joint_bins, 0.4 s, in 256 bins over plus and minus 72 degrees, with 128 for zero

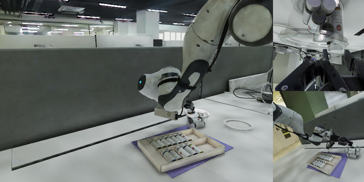R joints 9 70 -17 -64 -50 115 118, 724 -226 92, -4 -87 -50, 100 1 -10, 30. Camera 150 503 393, 80 -55 -23, -57 -82 -2

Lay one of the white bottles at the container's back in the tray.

128 128 128 128 128 128 128 93
